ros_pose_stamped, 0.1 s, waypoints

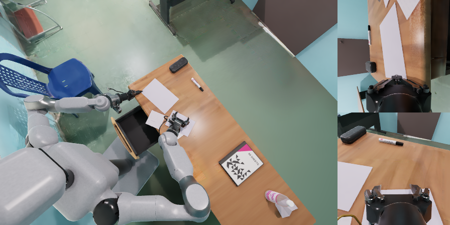R 586 -178 24, 74 12 -67, 15 -99 -1, 78. L 545 156 30, 82 -29 -50, -47 17 -87, 0. Camera 307 -264 1138, 20 15 -97, 61 -80 0
right_pose: {position: {x: 0.5863, y: -0.1776, z: 0.0239}, orientation: {x: -0.910, y: -0.067, z: -0.407, w: 0.036}}
right_gripper: {position: 0.0775}
left_pose: {position: {x: 0.5447, y: 0.1558, z: 0.0301}, orientation: {x: -0.498, y: 0.707, z: -0.410, w: 0.289}}
left_gripper: {position: 0.0000}

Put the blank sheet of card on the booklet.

right_pose: {position: {x: 0.5941, y: -0.1917, z: 0.0116}, orientation: {x: -0.911, y: -0.066, z: -0.406, w: 0.034}}
right_gripper: {position: 0.0771}
left_pose: {position: {x: 0.5449, y: 0.1565, z: 0.0304}, orientation: {x: -0.498, y: 0.707, z: -0.411, w: 0.289}}
